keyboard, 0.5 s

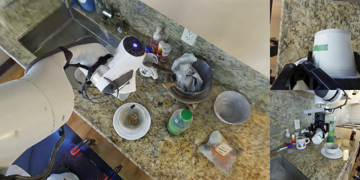R -95 757 319, -28 96 5, 53 11 84, 73. Camera 933, 0 93 37, 100 0 0

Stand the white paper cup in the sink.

> a41 f31 w91 k6 q21 l29
